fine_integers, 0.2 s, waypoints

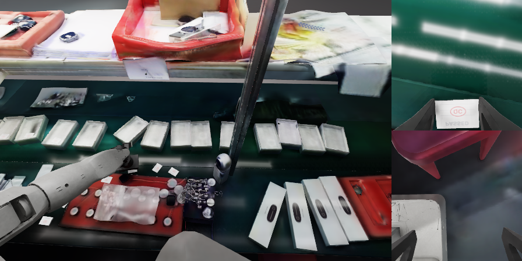R 207 -328 -149, 29 1 -96, -1 -100 -1, 89. L 402 590 13, 20 16 -97, 58 -82 -2, 46. Base. Head 26 52. Camera 126 78 912, 55 28 -78, 44 -90 -1
20739,-32821,-14876,-30981,163,-4610,8938,40224,58951,1290,-28831,-9089,-3646,4551,0,0,0,4513,9015

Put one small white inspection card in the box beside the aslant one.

20739,-32821,-14880,-30975,178,-4597,8931,40187,58688,1291,-28888,-9125,-3674,3746,0,0,-1,4508,9039
